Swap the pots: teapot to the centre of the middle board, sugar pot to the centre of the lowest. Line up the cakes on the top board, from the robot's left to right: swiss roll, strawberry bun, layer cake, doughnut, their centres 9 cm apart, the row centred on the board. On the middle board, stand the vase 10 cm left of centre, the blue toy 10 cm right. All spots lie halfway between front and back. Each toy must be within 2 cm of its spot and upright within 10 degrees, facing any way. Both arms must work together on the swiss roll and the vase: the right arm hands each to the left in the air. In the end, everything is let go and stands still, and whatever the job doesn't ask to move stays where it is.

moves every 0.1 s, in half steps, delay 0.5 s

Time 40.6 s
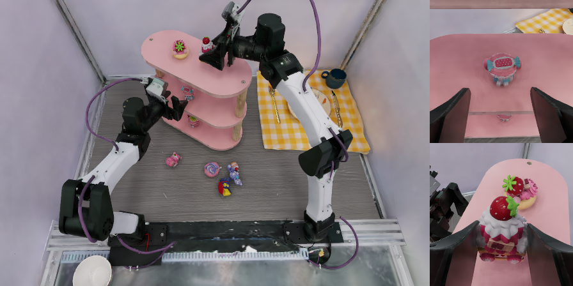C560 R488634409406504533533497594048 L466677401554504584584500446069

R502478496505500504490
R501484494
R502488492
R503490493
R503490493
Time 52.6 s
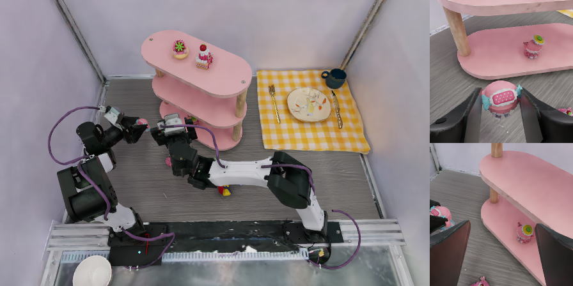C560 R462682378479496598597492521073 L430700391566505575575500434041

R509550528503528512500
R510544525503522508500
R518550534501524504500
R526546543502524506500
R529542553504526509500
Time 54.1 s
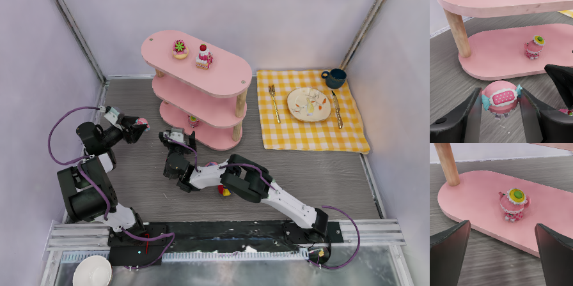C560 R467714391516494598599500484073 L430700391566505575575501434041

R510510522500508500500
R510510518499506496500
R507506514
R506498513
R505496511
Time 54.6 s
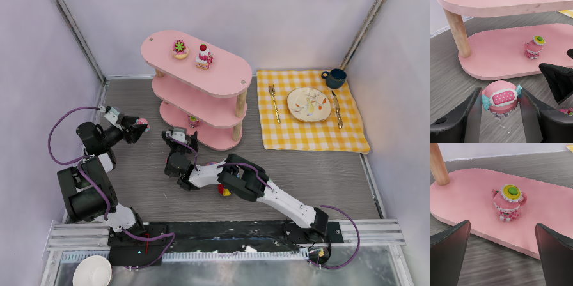C560 R469717394521494598598501479073 L430700391566505575575501434041

R505496511
R503496512
R502496511
R500498507
R499504503
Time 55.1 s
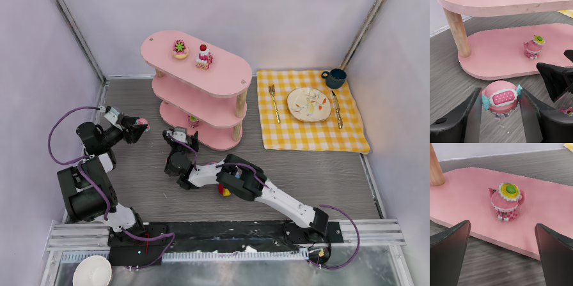C560 R470719394523493597597501477073 L430700391566505575575501434041

R499506498
R499506498
R499504498
R499504498
R499504498
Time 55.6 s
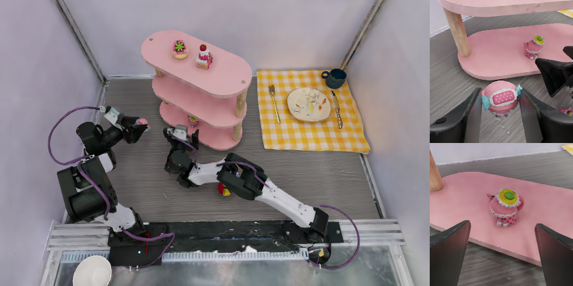C560 R470718396524493597597501476073 L430700391566505575575500434041

hold
hold
hold
R500510522500502500500
R502516539
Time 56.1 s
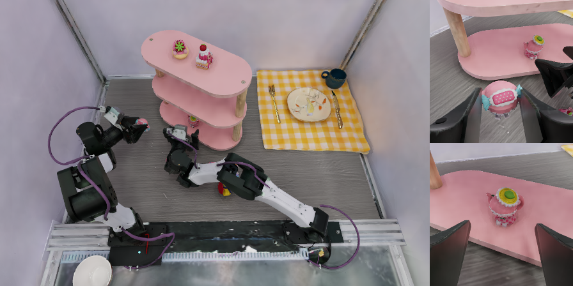C560 R470718396524493597597500476073 L430700391566505575575500434041

R501520552499506498500
R505514557
R501504548
R500496536503502505500
R498488526503500508500
R500486522504500509500
R505486521503502508500
R508484523504502509500
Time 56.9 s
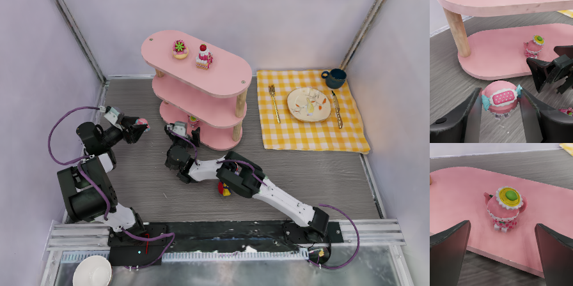C560 R472723403527494596596495473073 L430700391566505575575500434041

R510482525504502509500
R506482520505502511500
R501482516506500508500
R498480511507500510500
R496482508506500508500
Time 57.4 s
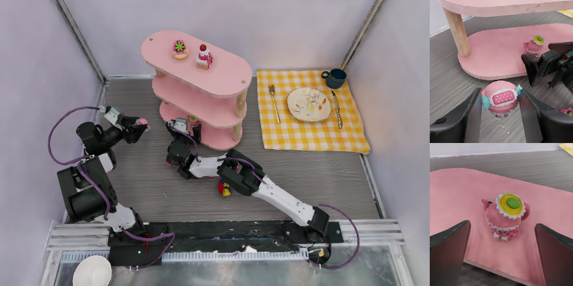C560 R473724407528494596596494471073 L430700391566505575575500434041

R497484507504500509500
R499484506504500509500
R499484506504500507500
R499484506504500507500
R498486504504500507500
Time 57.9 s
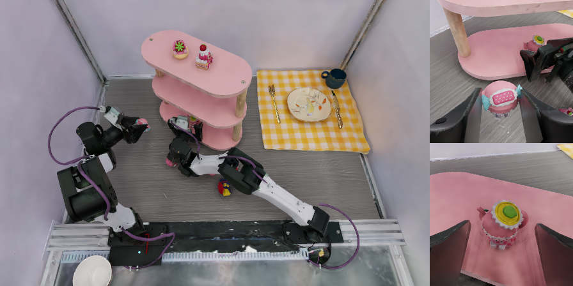C560 R474724409529494595595495471073 L430700391566505575575500434041

R499494503
hold
hold
hold
hold
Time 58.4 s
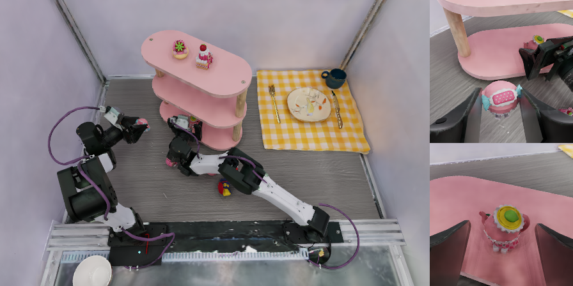C560 R474722409530493595595499470073 L430700391566505575575500434041

hold
hold
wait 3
R500500500499500498460
R500498500499500498460
R499498498499500498460
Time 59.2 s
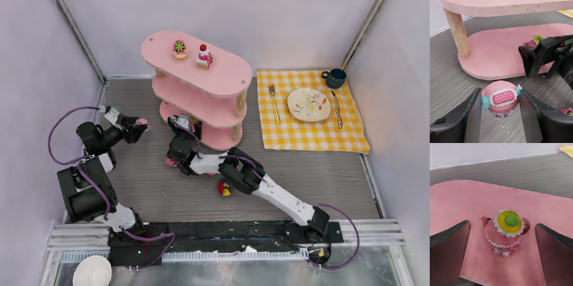C560 R474722409530493595596500470073 L430700391566505575575500434041

R499498498499500498460
R502498499499500498460
R500498500499500498460
hold
hold
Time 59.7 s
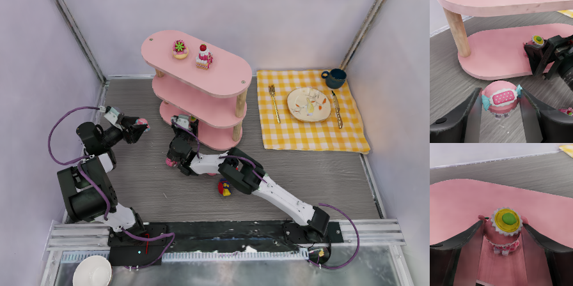C560 R474722409529493595596500470041 L430700391566505575575500434041

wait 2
R494486477
R487472456
R468446423500498500490
R451420395499496503490
R439386377502494506490
R455390405503494512490
R467364419505498518490
R487340441506500520490
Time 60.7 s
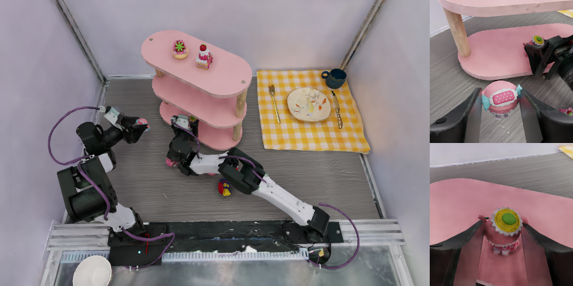C560 R473722408529493595595497470041 L430700391566505575575500434041

R499362462506502520490
R499346460507500517490
R504332463510498515490
R502360467509498513490
R512344475513498513490
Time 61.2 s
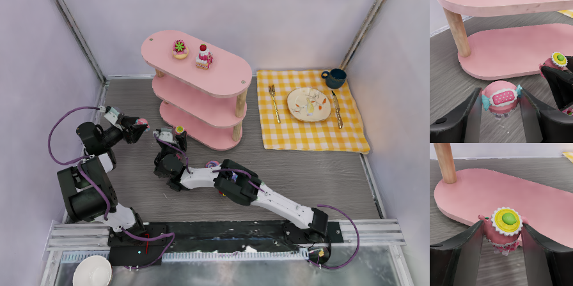C560 R462711390523493597597493477041 L430700391566505575575500434041

R537346509518502509490
R557344539526506507490
R552372538523504506490
R552402545523506506490
R547428541522506507490
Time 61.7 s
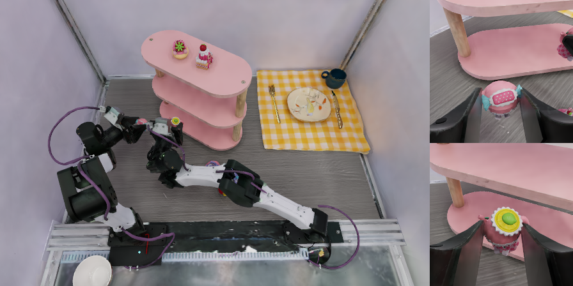C560 R461692387524491597597496476041 L430700391566505575575500434041

R536442531520502508490
R528452524520500508490
R523462520518500505490
R521466517515500504490
R517472515514500503490
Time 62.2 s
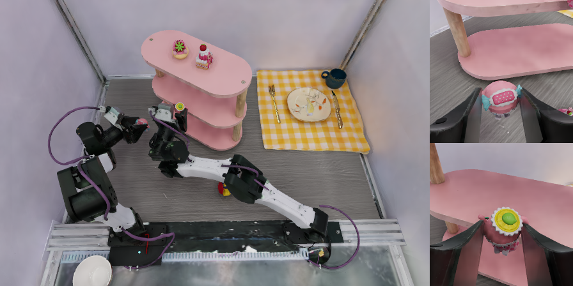C560 R468679394528484595596497472041 L430700391566505575575500434041

R514476514514500503490
R514478514513500501490
R514482514513500501490
R511484512511500502490
R507486507510498501490
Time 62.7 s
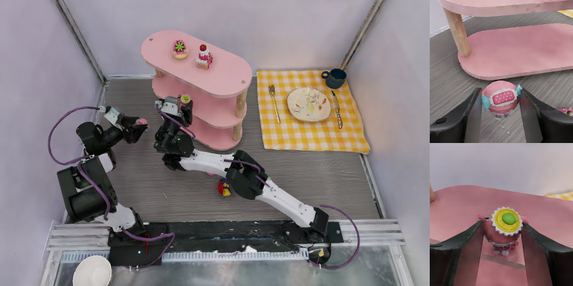C560 R472676399530479593595500469041 L430700391566505575575500434041

R502488503510498501490
R500488500510498501490
R500488500507498500490
R500490500507498500490
R498492501507498500490
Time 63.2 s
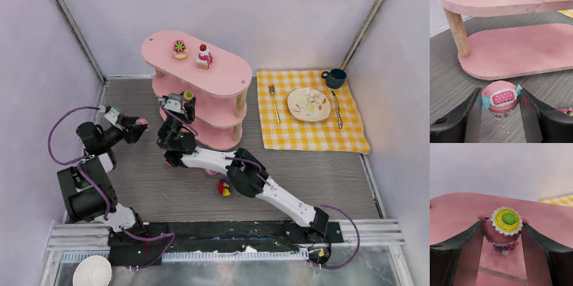C560 R475675401531477592595501468041 L430700391566505575575500434041

R500494500
hold
hold
R499504503
R499506503
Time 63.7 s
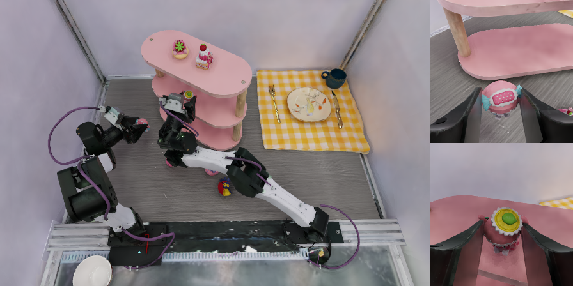C560 R475674401531475592595502469041 L430700391566505575575500434041

R499506503
R498504501
hold
hold
hold
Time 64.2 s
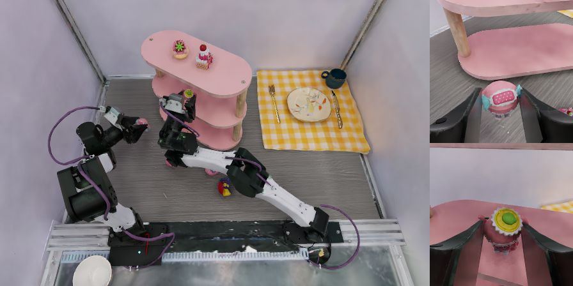C560 R475673401530473591595503469041 L430700391566505575575500434041

hold
hold
R509512520
R515520536
R518526548
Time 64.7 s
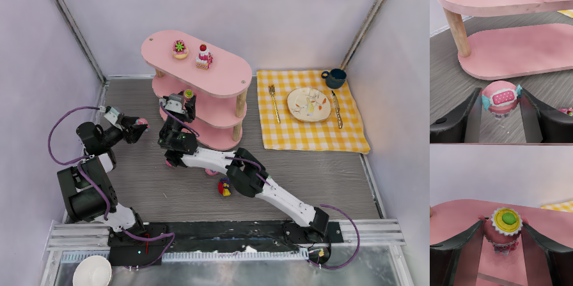C560 R475673401531473591595503469040 L430700391566505575575500434041

R519526550
R512516540
R503508527503496505490
R500502517503494505490
R498500516503494505490
R501502516502496503490
R505502518
R508504519
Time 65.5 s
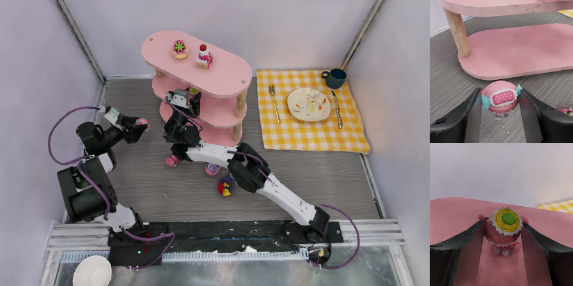C560 R479679410532474591594501467040 L430700391566505575575500434041

R504504517
R501502509
R498502504
hold
hold
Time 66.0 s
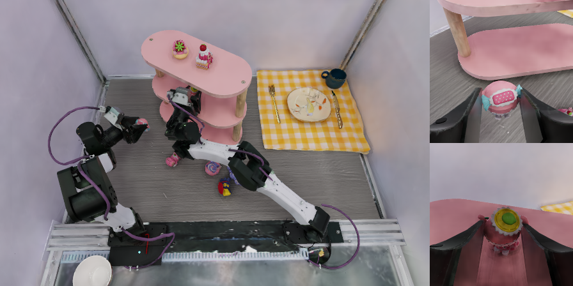C560 R479680413532474591595501468040 L430700391566505575575500434041

hold
R500502500501498504526
R502502499499498503526
R502504499498500501525
R503496498
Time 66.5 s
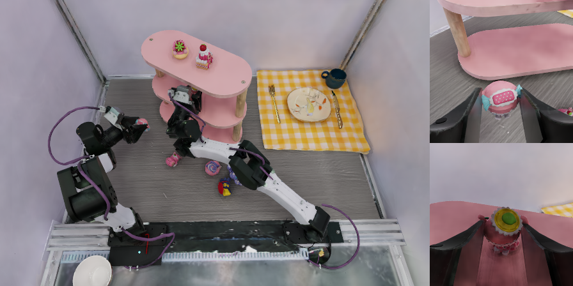C560 R479680414531473591595502468040 L430700391566505575575500434041

R505482497
R505482497
R505482497
R505482497
R505482497
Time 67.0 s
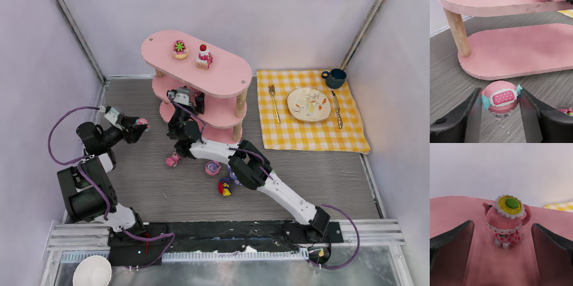C560 R479682415530474592595501469065 L430700391566505575575500434041

R505484497
R505484497
R503486498
R503490498
R502496499
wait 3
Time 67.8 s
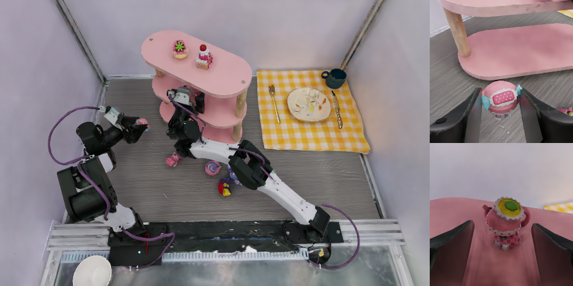C560 R479681415530474592595502469065 L430700391566505575575500434041

hold
hold
hold
R492496477
R484492455
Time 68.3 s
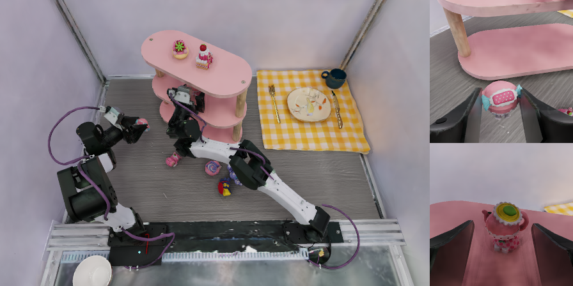C560 R479680414531474591595503469065 L430700391566505575575500434041

R476484432499496498500
R464480411499490498500
R461480406498488494500
R469486407496480491500 L524502500502498499490
R482498416494474487500 L546506500503494498490
R493516418492466484500 L567510499504492495490
R493516418492458488500 L581516491504492495490
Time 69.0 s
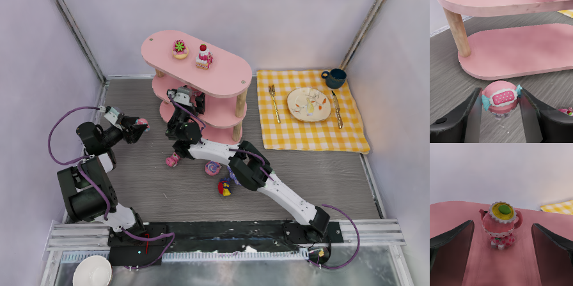C560 R478678409531474591595504469065 L430700391566505575575500434041

R488524414493450490500 L578512494506490494490
R481538411492442488500 L568506498508484494490
R482554413491438487500 L567502499510484493490
R486566415487438485500 L565502497512482492490
R492574421486438486500 L564502498512482492490
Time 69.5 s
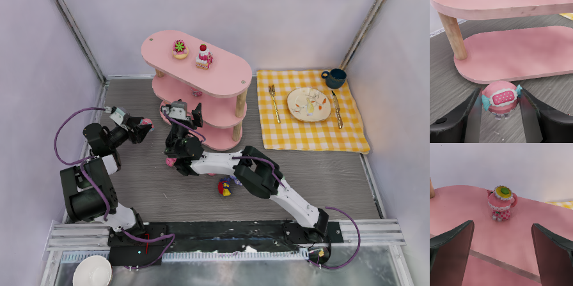C560 R477675392517477596598495481065 L438702391565504575576500434041

R496580423481438486500 L562506502512482492490
R504586430479436487500 L559514506509482492490
R509592434477436487500 L559518509507480493490
R515600437476436485500 L547522524506482494490
R521604442473438485500 L537520538507486496490
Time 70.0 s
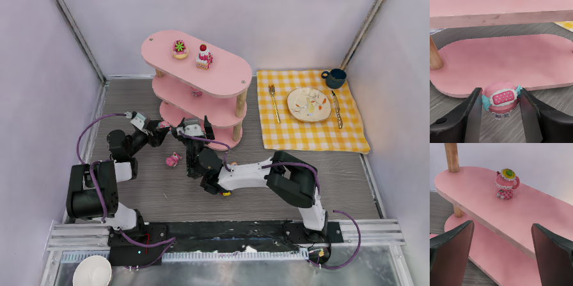C560 R481677376486482597599487512065 L453704390562500578578500438041

R528608448472440483500 L525520551507488496490
R534608450470442484500 L523508559509490496490
R536610447470442484500 L527494551514494496490
R537612441469442482500 L528490541512496497490
R537614441466442482500 L524492532509498496490
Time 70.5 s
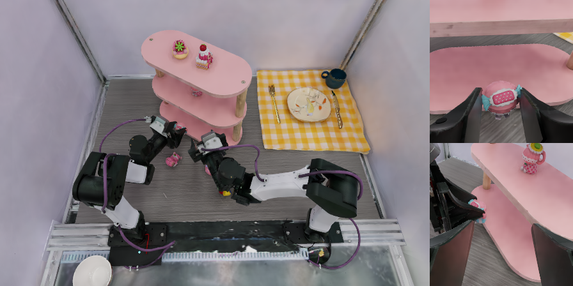C560 R487686364452493588587483546065 L466709391558498581581499442041

R537616441466440482500 L521494527509498496490
R533618452466444482500 L517492518508498497490
R524620457466448482500 L512492511508500497490
R515610461469454482500 L509488503508500497490
R508598468473460485500 L509488503508500497490
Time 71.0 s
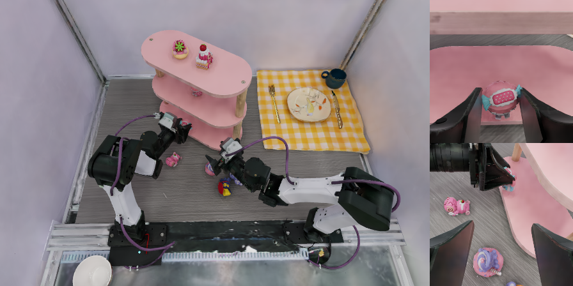C560 R497698358429508570568484571065 L469714400555498583583499445041

R505592475476466485500 L509488503506500498490
R505584482478472486500 L508490502506500498490
R504572485482476488500 L508492502
R502560489486480490500 L506494501
R500550493488482493500 L503496501
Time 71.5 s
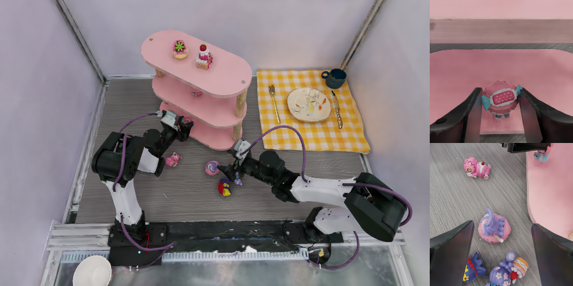C560 R503710356415521548547491588065 L470714402555497584584499445041

R499544496490486492500
R500540500491486494500
R498532501492488496500
R498530501492492496500
R498528497492494496500
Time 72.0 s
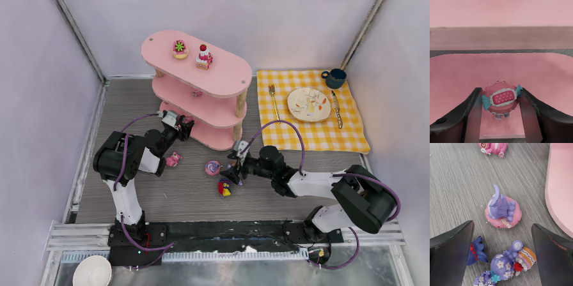C560 R504719355411529536536496593065 L471713403555494584584500445041

R498526494493496497500
R499526496493496497500
R499526496495498496500
R501522497
R500510500
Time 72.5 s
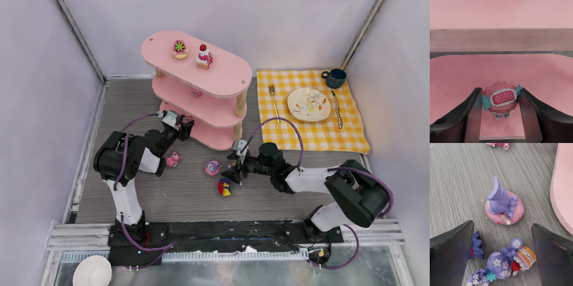C560 R504721355410531531532497595065 L471713403554494584584500446041

hold
hold
hold
hold
hold
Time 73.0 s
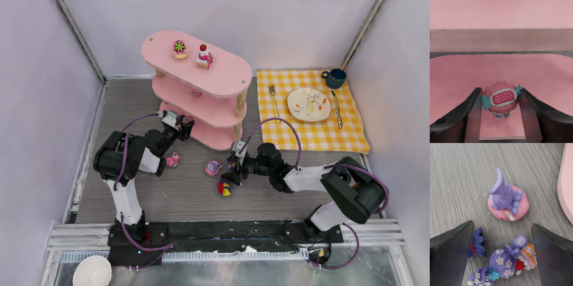C560 R504725355410534529531500595065 L471713403554494584584500445041

R502504499
R503504498
R503504498
R480514506497494499493 L511512519496500501490
R463522513499490498493 L520520537494498502490
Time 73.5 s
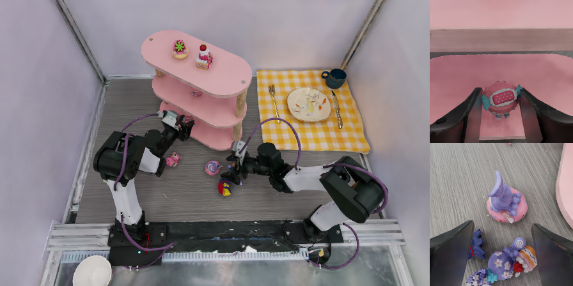C560 R504724355410532529531498595065 L471713403554494584584500445041

R449526517500486500494 L527528547492498503490
R445508522505486504500 L525546544489496505490
R449488517508486509500 L514558532484496506490
R453484510507488507500 L508554523486496504490
R459486503506490506500 L506542520491498504490
R462490501503492505500 L508534519493498504490
R464492500503494505500 L511532517495500503490
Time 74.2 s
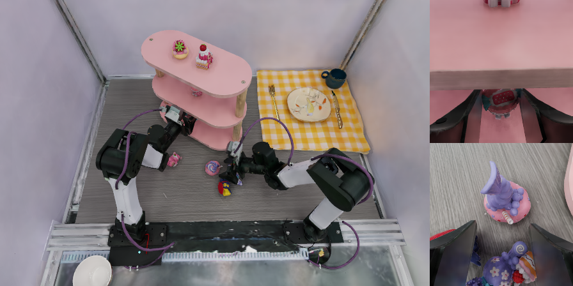C560 R500731358410537525528501596058 L476711408555492583584501445041

R467494501502496503500 L510532515
R467492501 L512530518
R468490502 L512528518
R475490505 L508526516
R482490505 L508524512
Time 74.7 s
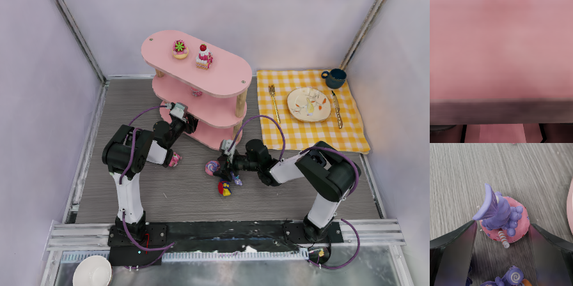C560 R495732359409535522524500597058 L477715412554495584584500446041

R484490506 L507524510
R486490504 L506522508
R486490504 L506522508
R486490504 L506522508
R488490503 L506522508
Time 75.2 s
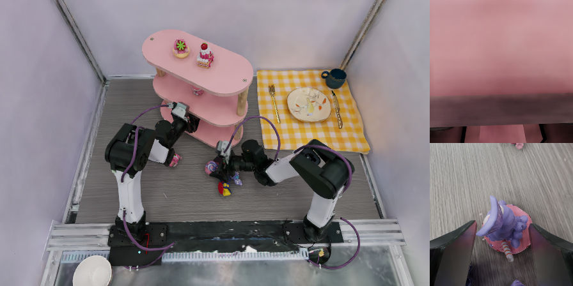C560 R492732359408534520522500598058 L479716413555495584584500445041

R492494503 L506522508
L506524508
L506522508
L506522508
L506522508
R502500499500498500460 L506522508497500502526
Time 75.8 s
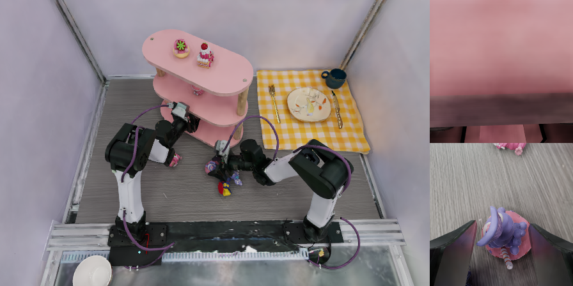C560 R490731359408533521521498598058 L479716413555495584584500445041

R502500499500498500460 L506522508497500502526
R502500499500498500460 L506522508495500503525
R500500500500500500470 L504522507
R500500500500500500470 L501522502
R500500500500500500470 L496522501
